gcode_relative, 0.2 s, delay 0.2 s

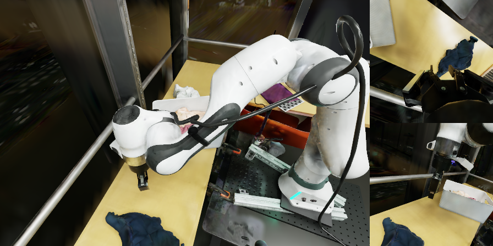R 570 313 230, 1 1 -100, -60 80 0, 53. Camera 289 568 907, 29 -63 -72, -91 -41 0

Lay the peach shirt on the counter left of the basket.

G91 G1 X0.8 Y-27.9 Z2.8 A0.1 B0.4 C-0.4 S53.3
